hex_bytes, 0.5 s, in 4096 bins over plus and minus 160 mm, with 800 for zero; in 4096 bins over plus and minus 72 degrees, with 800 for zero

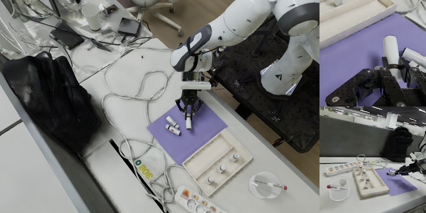R 145 973 417, -1 59 -81, -100 -3 0, 23. Camera 1041, 1 90 44, 100 -1 0

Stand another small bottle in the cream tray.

7FF7FA7FE7FC8007FCFF7
